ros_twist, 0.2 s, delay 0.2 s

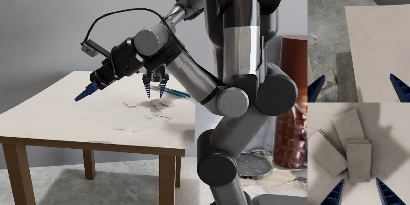R 284 -261 28, 1 0 -100, 98 22 1, 49. L 430 214 196, 78 -13 -61, -15 -99 2, 101. Camera 113 1011 483, 13 -92 -36, -99 -14 0

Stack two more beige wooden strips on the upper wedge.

right_twist: {linear: {x: 0.002, y: -0.002, z: -0.036}, angular: {x: 0.00, y: 0.00, z: 0.00}}
right_gripper: {position: 0.049}
left_twist: {linear: {x: 0.000, y: 0.000, z: 0.000}, angular: {x: 0.00, y: 0.00, z: 0.00}}
left_gripper: {position: 0.101}
